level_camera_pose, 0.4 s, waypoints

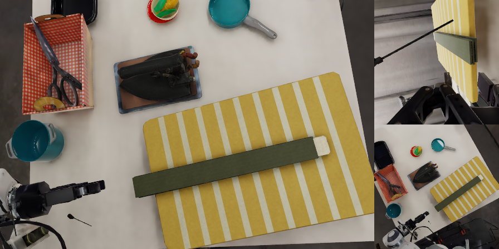R -314 629 -28, 96 19 20, -21 97 8, 43. Camera 784, -17 97 17, 98 18 0
R422657243596519520479597508043

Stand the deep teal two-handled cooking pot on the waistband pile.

R404661250575565515434569530040
